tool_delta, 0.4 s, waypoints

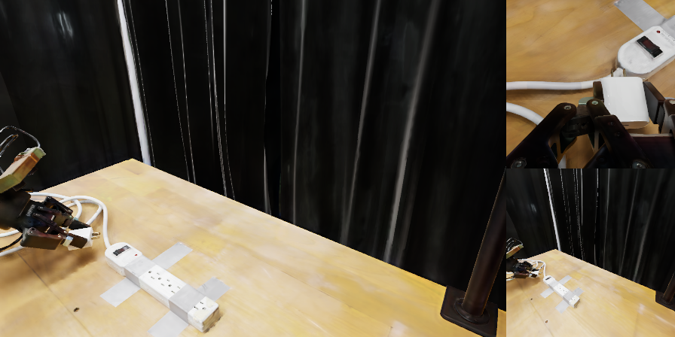R -356 393 511, 72 64 25, 32 1 -95, 42. Camera 451, 0 43 90, 100 0 0

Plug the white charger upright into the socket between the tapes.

R548544509475496528461
